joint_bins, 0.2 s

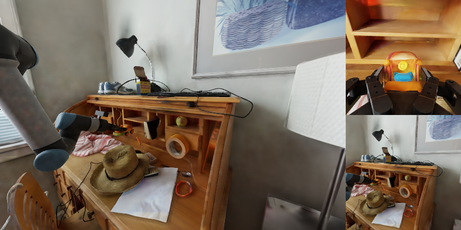R joints -207 -61 135 -230 -65 -11, 607 -42 210, 93 0 -37, 0 -100 0, 61. Camera 196 -695 436, 83 52 -19, 53 -85 1

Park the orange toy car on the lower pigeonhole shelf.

131 132 121 128 126 129 135
